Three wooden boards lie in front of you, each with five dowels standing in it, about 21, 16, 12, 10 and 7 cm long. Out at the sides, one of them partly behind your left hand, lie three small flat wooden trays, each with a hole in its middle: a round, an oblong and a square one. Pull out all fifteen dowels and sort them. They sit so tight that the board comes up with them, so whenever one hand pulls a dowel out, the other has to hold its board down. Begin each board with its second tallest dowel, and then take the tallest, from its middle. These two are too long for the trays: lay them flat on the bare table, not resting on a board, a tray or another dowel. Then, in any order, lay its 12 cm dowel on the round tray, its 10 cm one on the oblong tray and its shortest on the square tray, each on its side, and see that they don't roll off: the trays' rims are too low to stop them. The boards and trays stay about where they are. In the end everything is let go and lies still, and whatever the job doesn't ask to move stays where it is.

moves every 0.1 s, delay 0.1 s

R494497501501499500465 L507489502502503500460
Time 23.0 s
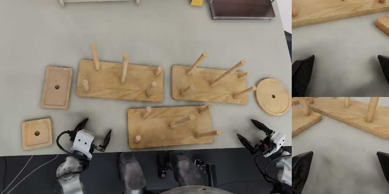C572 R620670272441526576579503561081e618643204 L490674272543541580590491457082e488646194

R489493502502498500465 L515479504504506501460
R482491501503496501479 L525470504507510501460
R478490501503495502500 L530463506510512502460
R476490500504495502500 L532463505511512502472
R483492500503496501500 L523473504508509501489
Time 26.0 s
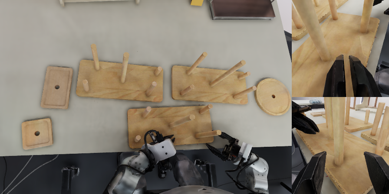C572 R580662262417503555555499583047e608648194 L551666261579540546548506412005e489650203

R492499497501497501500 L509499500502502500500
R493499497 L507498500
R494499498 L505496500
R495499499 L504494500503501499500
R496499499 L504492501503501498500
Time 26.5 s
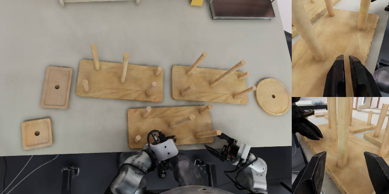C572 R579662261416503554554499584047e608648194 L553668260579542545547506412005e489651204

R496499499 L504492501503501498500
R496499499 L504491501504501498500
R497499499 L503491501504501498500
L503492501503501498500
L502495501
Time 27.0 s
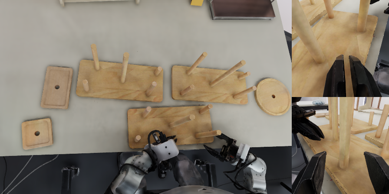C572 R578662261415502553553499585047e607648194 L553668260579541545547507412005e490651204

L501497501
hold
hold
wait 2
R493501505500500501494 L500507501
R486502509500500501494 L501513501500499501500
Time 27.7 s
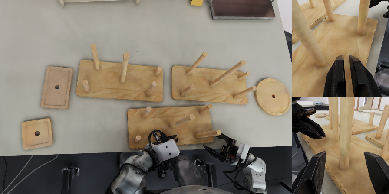C572 R578662261415502553553499585046e607648194 L553667261580540545546508412005e490651204

R485502510500500501486 L501517500499499502500
R487502507500500500489 L500517499
R491501505500500500486 L495521496496500504500
R494500503500499500491 L492524494493499506500
R497500501500499500473 L493519494494499506500
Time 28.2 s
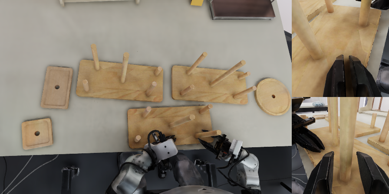C572 R572662264415501553553499585026e605650196 L553672261579541545547507412005e490651204

R499500501500500500477 L494518495494499506500
R499500500500499500486 L494516495495499505500
R499500499500499500487 L494516495495499505500
R499500499500499500487 L494516496495499505500
R498493501503500501490 L487529491490498509500
R498486503506500503490 L481543487486497513500
R498484504507500503490 L480546485485497514500
R499473503507500503490 L481543486485498514500
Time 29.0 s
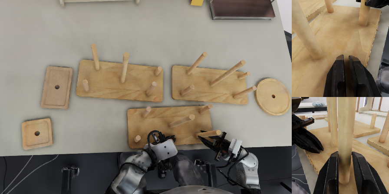C572 R572662265415500553553499585015e606650197 L553672261579541546547508412005e490651204

R498463503506500503490 L481542486485498514500
R498457503507500503490 L481542486485497514500
R499468503503500501490 L481542487486497513500
R508487506500500495490 L481542487486497513500
R513498509500500490490 L481542487486497513500
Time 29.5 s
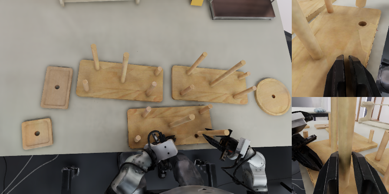C572 R571650266414497551551494586015e609648197 L553672261579541545547508412005e490651204

R520505513500501484490 L487529491490498509500
R524508515501501481490 L494515496495499505500
R520506512501502485490 L494514497495499505500
R522507512500502485490 L497507499498499502500
R525507513500502482490 L501498500500500499500
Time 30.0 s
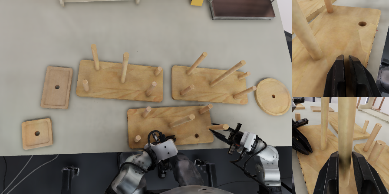C572 R578652270415515550547483586015e616645201 L553672261579541545546508412005e490651204

R529508516500502478490
R530509516500502478490 L499503499
R531510515500502477490 L499503499
R532509515500502477490 L499504499
R532508514500503477490 L499504499
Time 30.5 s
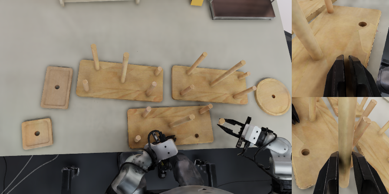C572 R588656275423542548538470587015e622639206 L554672261579541545547507412005e490651204

R533508514500503478490 L499504499
R533507513500503478490 L499503499
R534506513500502477490 L499503499
R534506512500502477490 L499503499
R534506512500503477490 L499503499
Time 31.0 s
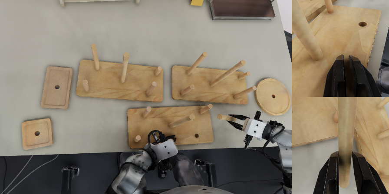C572 R599660279442566547526460588015e627633211 L554672261579541545547507412005e490651204

R534506512500503477490 L499503499
R534505513500503477490 L499503499
R534506513500503477490 L499503499
R533507512501503477490 L499502499
R524503509501503484490
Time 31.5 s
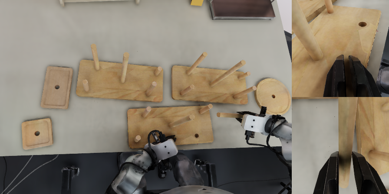C572 R610665282466583545512457589015e629628215 L554672261579541545547507412005e490651204

R522502509501503485490
R522501509502503486490
R523501509502503485490
R519499508502503489490
R517496508502502490490
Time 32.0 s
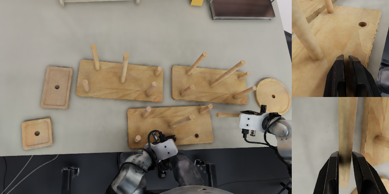C572 R616669283484589543503457590015e629627218 L554672261579541545547507412005e490651204

R517496508502502491490
R518496508503502491490
R517496508503503491490
R517495508503503490490
R516494508503503491490
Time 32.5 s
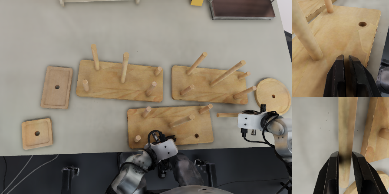C572 R620671284493590542498458591015e629626219 L554672261579541545547507412005e490651204

R512493507503502494490
R509492507503501497490
R508491507503502498490
R509491506503502498490
R508491506503502498490
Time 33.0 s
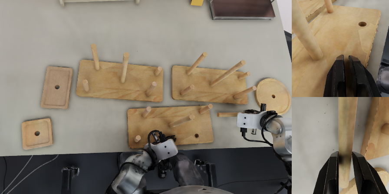C572 R622671284498591542497458591015e629626220 L554672261579541545547507412005e490651204

R508491506504502498490
R506493506503502499490
R505495504
R503498502
hold
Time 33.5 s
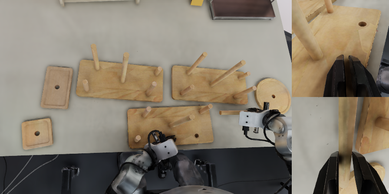C572 R623669286500590544498456590015e629626220 L554672261579541545547507412005e490651204

hold
hold
R501505503
R502510505501500499490
R500514505
R499514504
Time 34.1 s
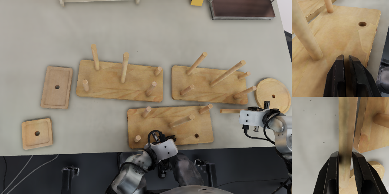C572 R625671287501589545498455589015e629626221 L554672261579541545547507412005e490651204

R498510503
R498507501
R497505500499499500514
R497504500
R497502500499499500505
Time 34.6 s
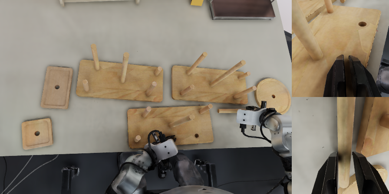C572 R625673288502589545497455589022e628628222 L554672261579541545547507412005e490651204

R497502499499500500495
R497499499 L501496501501500500500
R497496499 L502492502502500499500
R497488495500499502500 L502484501
R499482491 L501477501
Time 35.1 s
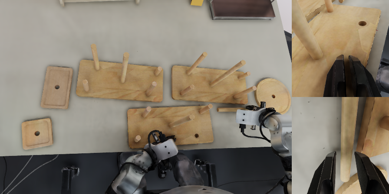C572 R624673288502590544497456590022e628628222 L553672261578543545547507412005e490651203

R484481490500496505500 L497467497505503493540
R468483492500493508500 L494459493509505488540
R468488495500493508500 L494463495509505488527
R467493493500493508500 L493461501511504487508
R463497491499492509500 L489461505510504487500
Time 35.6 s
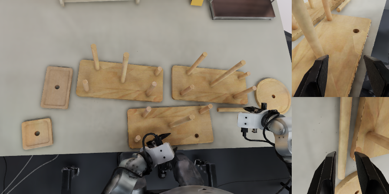C572 R617666285493589545494455589022e629626220 L550664257582537543544505410044e487648200

R457498490499491511500 L485460506510503486500
R456499489499491511486 L487464510509502487500
R456499487499491511486 L490467512508501487500
R455500486499490510493 L492470513507501488500
R470501489499493507500 L495477509506501491500
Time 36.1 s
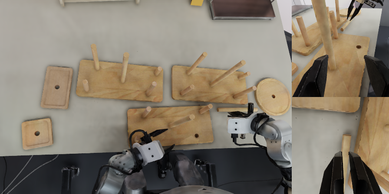C572 R599664282475586543489453588006e628629220 L544653260588521541542504409045e485646200

R470501488498494507500 L498478509506501490500
R465501486498493508500 L499476511506501489500
R458501484498491510500 L499474513507500488500
R457502484499490510500 L500474512506501489500
R459503486499491510500 L502475511506501489500e501505513
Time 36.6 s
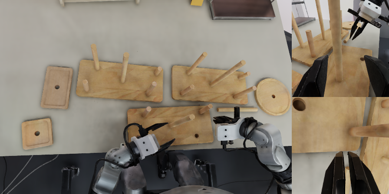C572 R585664277460583539486452587005e626633221 L543647264591509541541502409045e486648203

R465504488499493508500 L502477509505501490500
R470504491499494506500 L503481507505501491500
R474504492500495505500 L503482505505501492500
R477504492499495505500 L503482505505501493500
R481504493499496504500 L503483504505501494500
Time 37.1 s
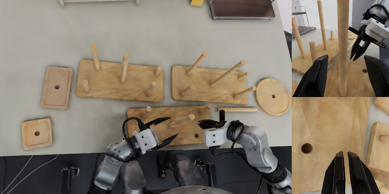C572 R572665274448578535484451585005e623638223 L544643267592500539539500408045e486649207

R484503494499497503500 L503485504504500494500
R486502494500497503500 L502487503504500494500
R487502494500497503500 L502487503504500495500
R487501494500497503500 L502486503505501495500
R486502494499497503500 L502485503505501495500
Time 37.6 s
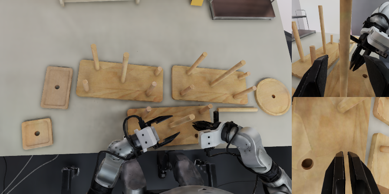C572 R567665273445576534483450585005e621640223 L545641268592496538538498408045e487650208

R487501494499497502500 L501486502504500495500
R491501495499498502500 L501487501504500496500
R494501495 L501488501504500497500
R494501496 L501488501505500497500
R494501496 L501488501505500497500
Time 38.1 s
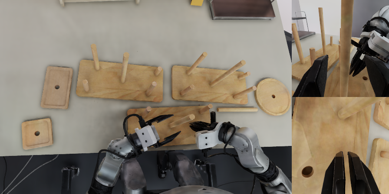C572 R565666273443575534483450585005e620641224 L545640268592495538538497407045e487650209

R495501495 L501488501505500497500
R495501496 L500491500504500498500
R496500496 L500494500
R497500497 L500496500
R498500498 L500498501
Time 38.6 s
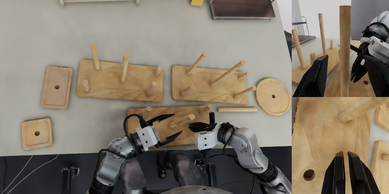C572 R564666272442575533483450585005e620641224 L546638268592491537537500407045e488651209

hold
hold
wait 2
R501506501 L507499504500500499495
R501513501 L515498508499500499495
R501516500 L518500507499501500487
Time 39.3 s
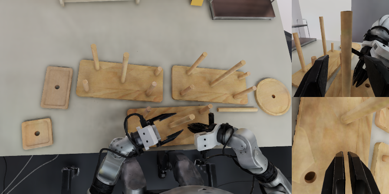C572 R564667271442575532483450585005e620641224 L547636269592489538538501407042e488651211

R502515500499500499500 L516504505498501501489
R504514497497500497500 L510504503498500501486
R506515494494501497500 L507504501499500501491
R505511494495501497500 L504504500499500502473
R505511494495501498500 L503502499500501501477
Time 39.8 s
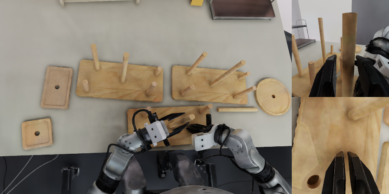C572 R564671271442575532482450585004e619642222 L551636272592489538538500407019e490653214

R505510494495501498500 L502502499500501501486
R505509495495501498500 L502502499500501501487
R505510495495501498500 L502502499500501501487
R510518488490502495500 L502491498503501498490
R514527481486503493500 L502481496506501495490
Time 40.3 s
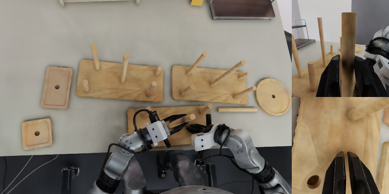C572 R564671271442575532482450585004e619642222 L552636272592489537538500407014e490653215

R514526483486503494500 L501470497506501495490
R514524484487503494505 L501460497506501495490
R514524484487503494505 L500454496507502495490
R514523484487503494505 L500449495510502493490
R514524484487503494505 L496459503512501497490
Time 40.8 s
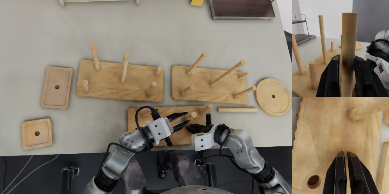C572 R564671271442575532482450585003e619642222 L552629272592489537537502407014e489651219

R514523484487503494505 L491503519501497510490
R510516489491502496505 L483512529502495516490
R505509495495501498505 L478513534503494518490
R505508495495501498505 L481509526503494514490
R503504498497500499505 L478509523502494514490
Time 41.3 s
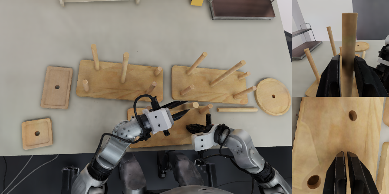C572 R564671271442575532482450585003e619642222 L548626280592499538538516409014e485646227

R500500500500500500505 L473509524502494517490
L466510525502493521490
R501502500 L464511522501493521490
R502502499 L462512515501494522490
R502503498 L462512511500494522490
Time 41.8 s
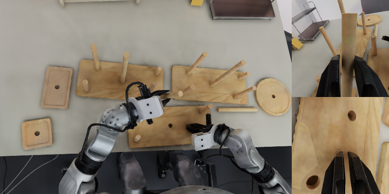C572 R564671272442575533482450585005e619642222 L537632288586525544537528411014e479638230

R502503498 L462514507500494522490
R502503498 L462516505499494521490
R502502498 L463518503498494521490
R502502499 L464517502499494521490
R502502499 L465520500498495522490
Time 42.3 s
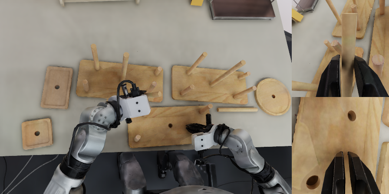C572 R564671272442575533482449584005e619642222 L522641289570554547531537412014e473629227

R501502499 L466522499498495522490
R501502499 L468524497498496522490
R501502499 L469526494497497522490
L471527491497498523490
L472527489497499523490
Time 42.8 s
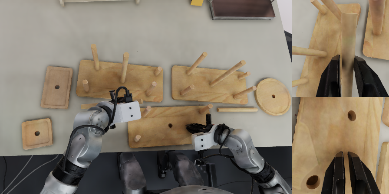C572 R564671272442575533482449584005e619642222 L509653286546576545522540411014e471623223

L480516494499499515490
L481514495500498514490
L481514495500498514490
L480516493499499515490
L485509498500499510490
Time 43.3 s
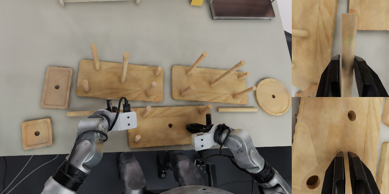C572 R564671272442575533482449584005e619642222 L501663280527587541512539409014e470620221

L486506498500499509490
L486505498500498508490
L486505498501499508490
L487504499501499507490
L488503500501499507490
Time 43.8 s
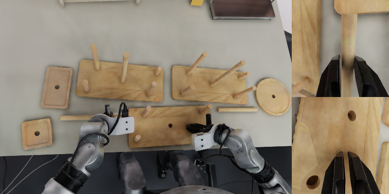C572 R564671272442575533482449584005e619642222 L497668277518591538507537408014e469618220

L489502501501499506490
L489502501501499506490
L489501501501499506490
L490501501501499505490
L492499502502499504490
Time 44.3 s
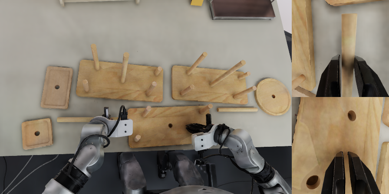C572 R564671272442575533482449584005e619642222 L495670276512592537504537407014e469618220

L493497504502498503490
L494496504502498503490
L493496505502498502490
L494496504
L495496505
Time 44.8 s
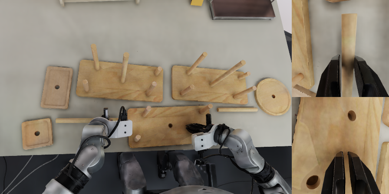C572 R564671272442575533482449584005e619642222 L494670275510592537504537407014e469618220

L497497504
L498498502
hold
hold
hold
